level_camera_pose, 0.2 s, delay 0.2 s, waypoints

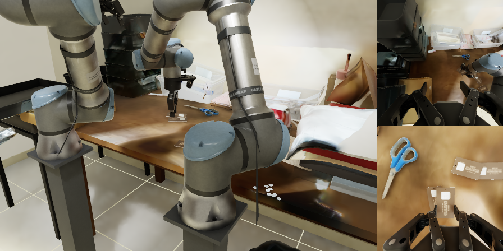R -69 476 1242, 0 100 1, -12 1 -99, 48. L -307 101 1295, 27 88 38, 83 0 -56, 88. Camera 520, 0 40 92, 100 0 0
R483619561500600501488501401048 L423525574527588538583500444088

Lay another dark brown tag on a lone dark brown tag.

R475621568500600500502500400038
